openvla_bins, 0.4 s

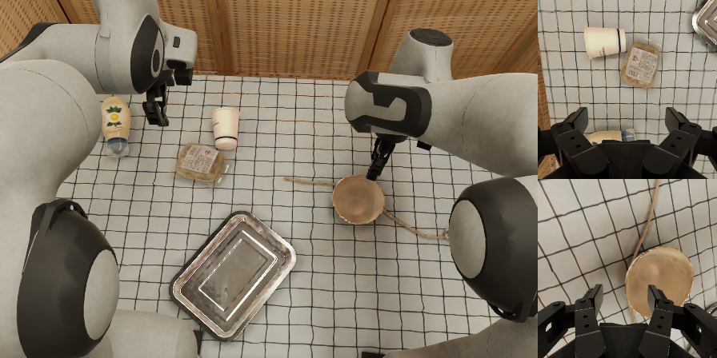R 231 -31 1018, -10 61 79, -36 71 -60, 50. L -204 -151 931, 2 38 92, -4 92 -38, 85. Camera 1025, 0 -38 -92

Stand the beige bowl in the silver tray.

127 130 129 128 128 127 150 128 128 128 128 128 128 255
